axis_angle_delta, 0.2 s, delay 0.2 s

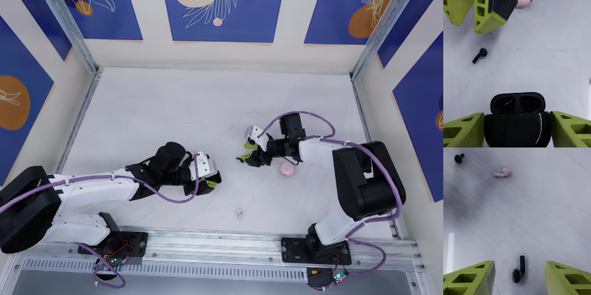R 300 -95 67, 17 81 -56, 98 -22 -2, 41. L 198 16 84, 27 -76 -60, -96 -28 -7, 50. Camera -132 -38 836, 50 3 -86, 4 -100 -1

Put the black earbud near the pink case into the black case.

right position: 0.2 -0.4 -0.7; rotation: -0.27 -0.10 -0.96 2.0; gripper: 4.2
left position: 0.0 0.0 0.0; rotation: -0.07 0.27 0.96 0.1; gripper: 0.7
